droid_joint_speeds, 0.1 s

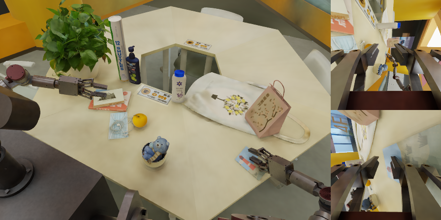R joints 118 -48 -80 -44 90 72 8, 567 -417 31, 53 64 -55, -34 -43 -83, 29. L joints 79 54 -89 -94 -96 48 -34, 483 308 182, 50 -83 -27, 14 -22 96, 37. Camera -93 -320 897, 61 32 -73, 46 -89 0

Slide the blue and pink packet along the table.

[-0.23, 0.11, 0.12, -0.08, 0.14, 0.07, -0.06, 0.61, -0.11, 0.35, 0.33, -0.27, 0.14, -0.26, -0.06, 0.54]
